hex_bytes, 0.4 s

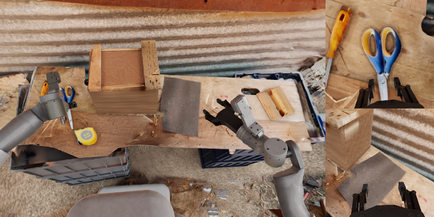R 265 680 313, -48 47 75, 78 -17 60, 59. L -305 870 366, -14 91 40, 94 0 34, 40. Camera 889, 11 91 40, 99 -12 0

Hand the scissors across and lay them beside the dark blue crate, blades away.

8008008008008008003077E47FA860804807800729
